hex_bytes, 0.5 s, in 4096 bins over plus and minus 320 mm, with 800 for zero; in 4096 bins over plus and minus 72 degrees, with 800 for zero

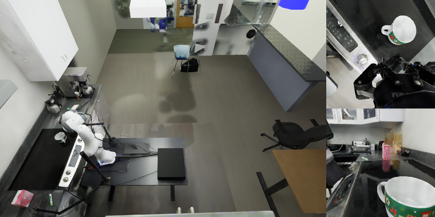R -1167 1720 1159, -41 90 -15, -76 -25 60, 46. Camera 1877, 0 75 66, 100 0 0

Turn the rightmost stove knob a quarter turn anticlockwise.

60D6D88B47557EEBEE7C3
